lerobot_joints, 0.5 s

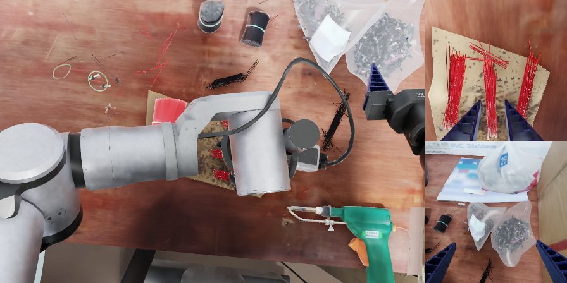R joints -10 -8 -7 -138 -15 87 -93, 436 -223 226, 80 12 -59, 15 -99 0, 103. L joints -60 19 -68 -85 53 82 104, 300 -23 16, -1 -9 -100, -100 2 0, 32. Camera 237 55 867, 10 -2 -99, 11 -99 3
{"right_j1.pos": -10.4, "right_j2.pos": -7.8, "right_j3.pos": -7.4, "right_j4.pos": -138.5, "right_j5.pos": -15.2, "right_j6.pos": 87.3, "right_j7.pos": -92.9, "right_grip.pos": 100, "left_j1.pos": -60.4, "left_j2.pos": 19.1, "left_j3.pos": -68.4, "left_j4.pos": -84.9, "left_j5.pos": 52.8, "left_j6.pos": 81.6, "left_j7.pos": 104.0, "left_grip.pos": 31}

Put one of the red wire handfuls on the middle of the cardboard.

{"right_j1.pos": -10.4, "right_j2.pos": -7.8, "right_j3.pos": -7.4, "right_j4.pos": -138.5, "right_j5.pos": -15.2, "right_j6.pos": 87.3, "right_j7.pos": -92.9, "right_grip.pos": 100, "left_j1.pos": -61.2, "left_j2.pos": 20.0, "left_j3.pos": -67.8, "left_j4.pos": -87.1, "left_j5.pos": 53.7, "left_j6.pos": 83.4, "left_j7.pos": 103.0, "left_grip.pos": 0}
